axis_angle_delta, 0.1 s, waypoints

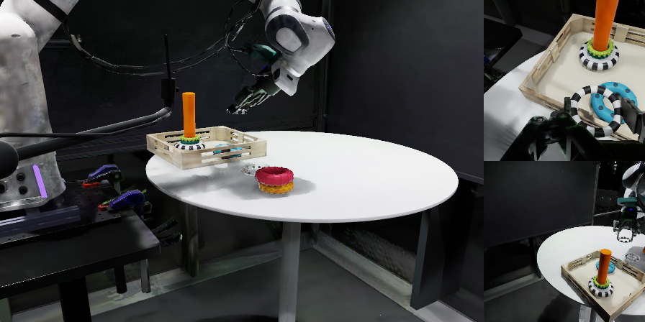R 575 53 167, -42 65 -64, 87 48 -8, 59. Camera -48 -1037 359, 49 83 -27, 86 -50 0

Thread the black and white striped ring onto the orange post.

position: -2.7 7.3 5.0; rotation: -0.44 0.16 -0.89 1.6; gripper: 1.8
